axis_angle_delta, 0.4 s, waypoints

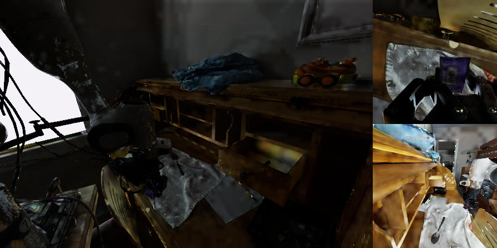R 379 64 65, 5 3 -100, -55 83 0, 40. Camera 357 -394 490, 32 88 -35, 93 -36 -6

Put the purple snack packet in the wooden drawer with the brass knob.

position: 9.9 -0.3 13.6; rotation: 0.39 -0.80 -0.45 14.2
